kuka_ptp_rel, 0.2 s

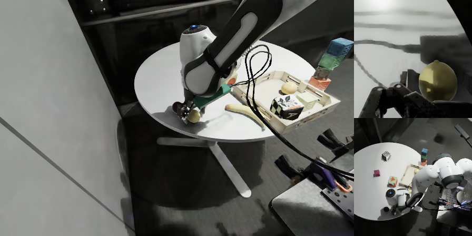R joints 26 45 1 -103 1 147 18, 574 286 18, 0 0 -100, -16 99 0, 84. Camera 139 529 521, 66 -25 -71, -43 -90 -7

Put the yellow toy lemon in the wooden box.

PTP_REL {A1 -0.02, A2 -0.17, A3 0.04, A4 -0.07, A5 0.09, A6 -0.12, A7 -0.09}
GRIP(43.0)
